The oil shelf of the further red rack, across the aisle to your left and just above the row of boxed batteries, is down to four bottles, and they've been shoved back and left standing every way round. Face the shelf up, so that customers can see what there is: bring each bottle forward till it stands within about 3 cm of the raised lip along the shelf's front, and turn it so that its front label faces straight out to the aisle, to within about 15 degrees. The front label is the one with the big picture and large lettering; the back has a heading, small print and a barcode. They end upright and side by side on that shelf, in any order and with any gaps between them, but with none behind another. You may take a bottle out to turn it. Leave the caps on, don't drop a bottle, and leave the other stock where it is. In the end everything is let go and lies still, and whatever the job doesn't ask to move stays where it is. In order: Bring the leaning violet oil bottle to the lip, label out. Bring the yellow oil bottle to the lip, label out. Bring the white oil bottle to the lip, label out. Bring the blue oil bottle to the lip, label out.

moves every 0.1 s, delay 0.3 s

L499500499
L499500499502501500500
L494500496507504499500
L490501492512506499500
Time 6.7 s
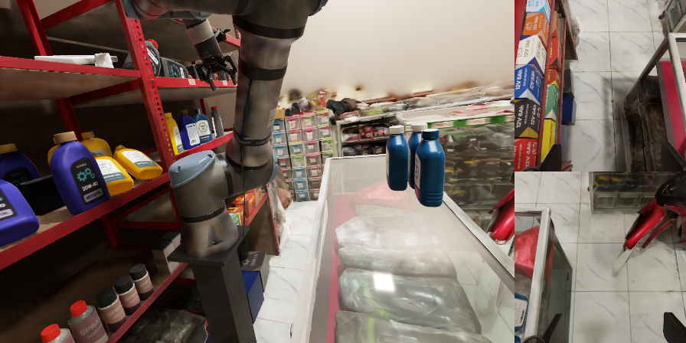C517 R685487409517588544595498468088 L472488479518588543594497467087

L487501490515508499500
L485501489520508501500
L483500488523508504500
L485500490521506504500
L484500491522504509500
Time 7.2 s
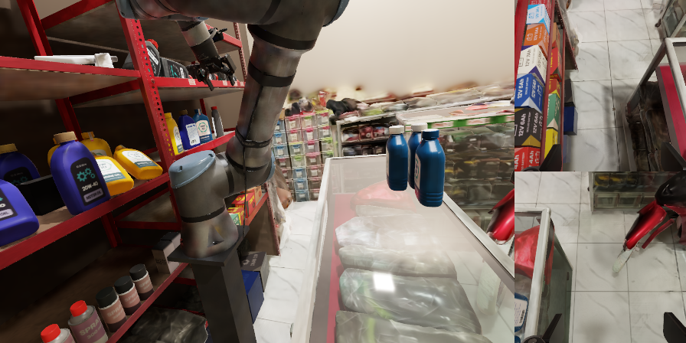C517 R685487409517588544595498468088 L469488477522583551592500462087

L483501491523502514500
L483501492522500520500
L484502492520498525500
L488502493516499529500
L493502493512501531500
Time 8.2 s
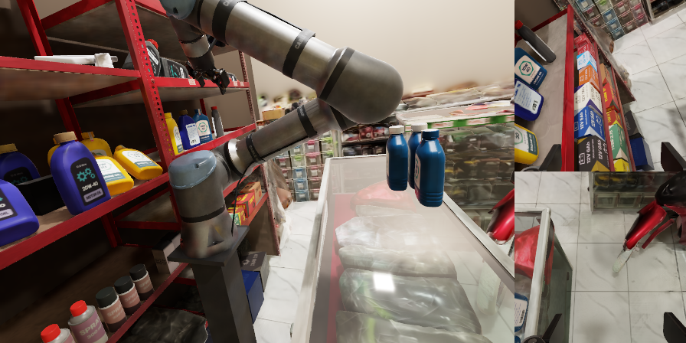C517 R685487409517588544595498468088 L462488471497563578579549463087

L487502512497491533500
L486502516492489532500
L485503518489488530500
L489503515490490522500
L489504517487490520500
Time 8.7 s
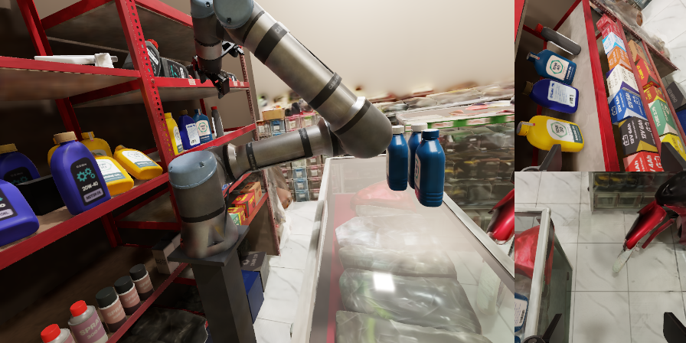C517 R685487409517588544595498468088 L459488472471557577558574467087

L489504517485490519500
L491503515487492515500
L490504516485491515500
L490504517483491515500
L491503515485492513500
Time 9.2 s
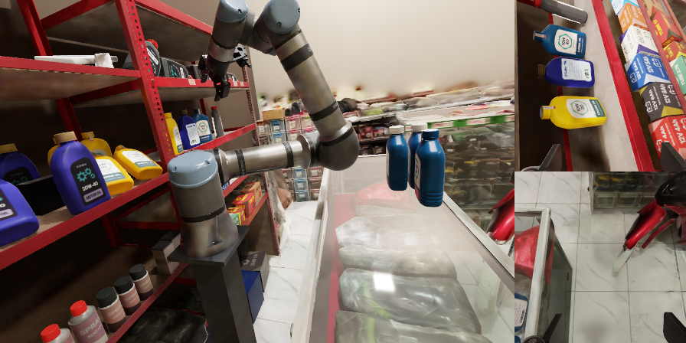C517 R685487409517588544595498468088 L455489477450557565544582462087

L491503516483492513500
L490503517481492513500
L492503515483493512500
L491503516481492512500
L490504517480492512500
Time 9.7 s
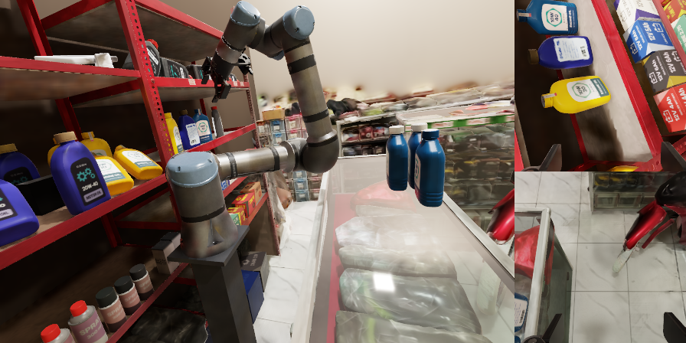C517 R685487409517588544595498468088 L452489482437558551536580452087

L491503516482492511500
L491503517481492512500
L491503518480492512500
L492503516482493511500
L491504517481493512500
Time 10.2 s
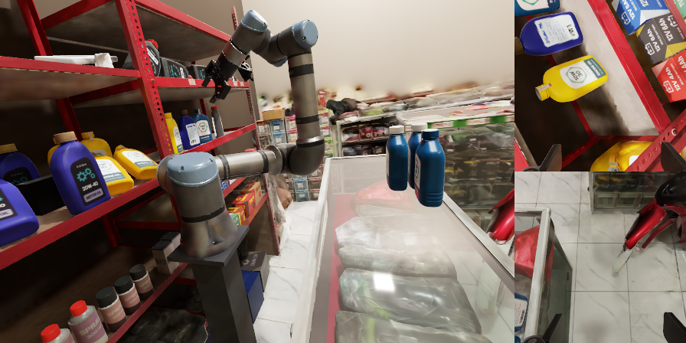C517 R685487409517588544595498468088 L449490487426558534530574440087

L490504517480493513500
L492504515483494512500
L491504516482494514500
L491504517481494515500
L493503515483495513500
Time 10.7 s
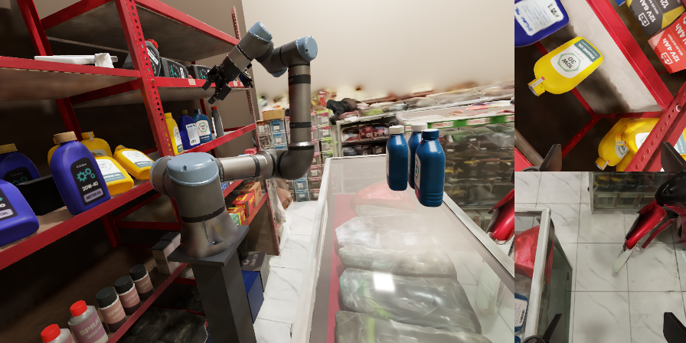C517 R685487409517588544595498468088 L447491492417553517527564428087

L493504516482495515500
L492504517481496517500
L494504514484497515500
L493504516483498518500
L493505517482499520500
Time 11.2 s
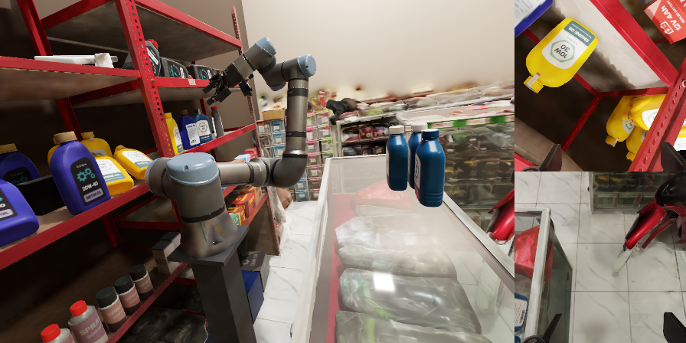C517 R685487409517588544595498468088 L444492496410543503522554419087

L494504514486500516500
L494504515485501518500
L494505517484501519500
L495504514487501515500
L493504515486501517500
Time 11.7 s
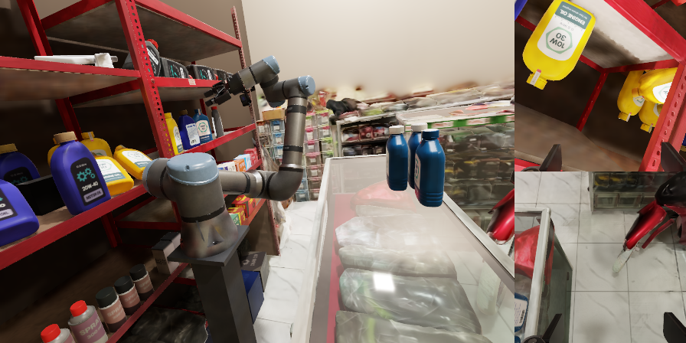C517 R685487409517588544595498468088 L442493501403525496515542410087

L492505516485502518500
L492504514486502516500
L491505516485502517500
L490505517484502518500
L491505515486502516500
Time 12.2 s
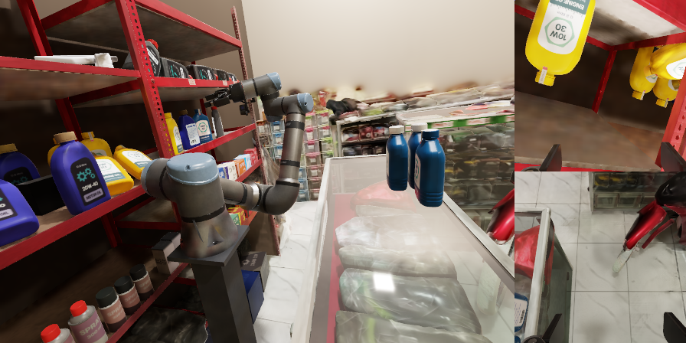C517 R685487409517588544595498468088 L441494505400507495507530405087

L490505516485502517500
L490506517484502517500
L490505516485502516500
L490505518488501512500
L489504519491501509500
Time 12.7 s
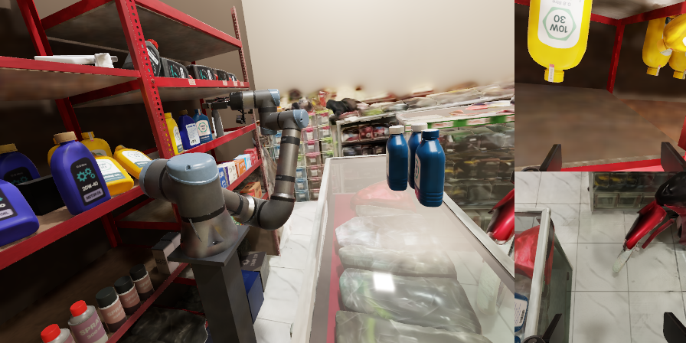C517 R685487409517588544595498468088 L438496510401489497501515401087

L489503520494500506500
L489502521495500505500
L488502522496500504500
L489502523496500504500
L489502523497500503500
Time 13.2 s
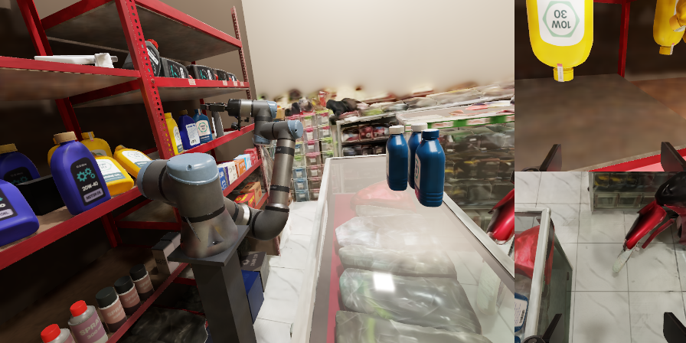C517 R685487409517588544595498468088 L435497515402478500499504400087

L491502518497500503500
L491501518
L491501518
L490501520
L489500521
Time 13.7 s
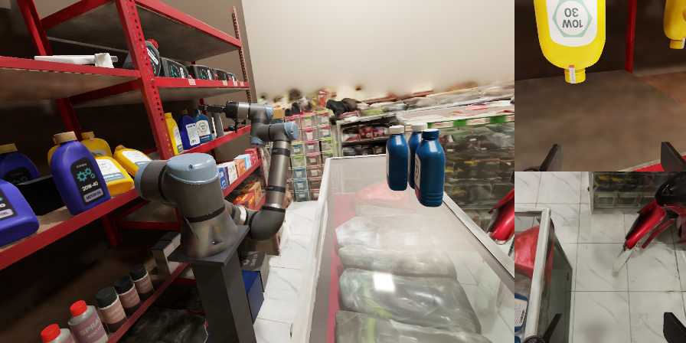C517 R685487409517588544595498468088 L432497521403475501499501400087

L489499522
L488499522
L488499522
L488499522500499500500
L491499518
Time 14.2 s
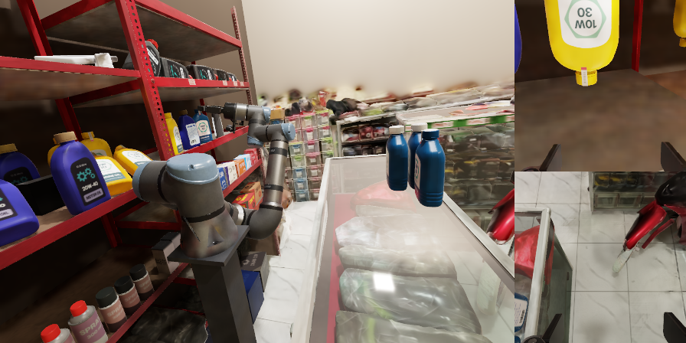C517 R685487409517588544595498468088 L429497527404474501499500400087

L491499518501499500488
L491499518501499499488
L490500520501499499488
L489500521
L488500522
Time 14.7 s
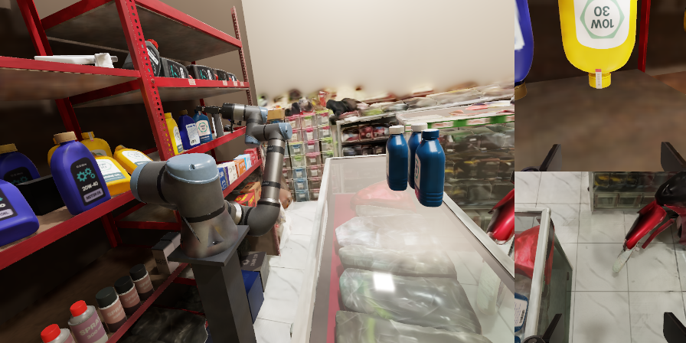C517 R685487409517588544595498468088 L426497533404474501499500400087

L488499522
L488499522
L488499522
L491499517
L491499517
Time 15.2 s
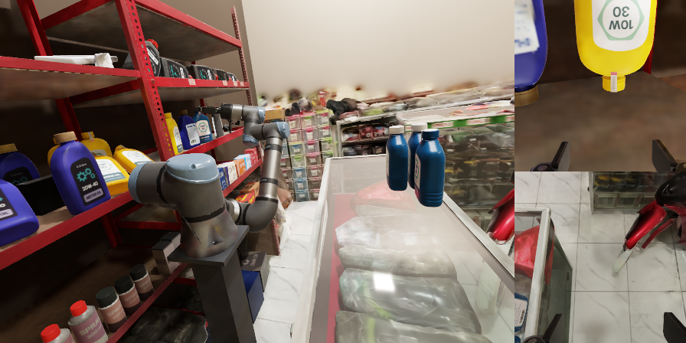C517 R685487409517588544595498468088 L422497540403474500500500400075

L490499518
L490499519
L489499521
L489499521
L489499521500499500500
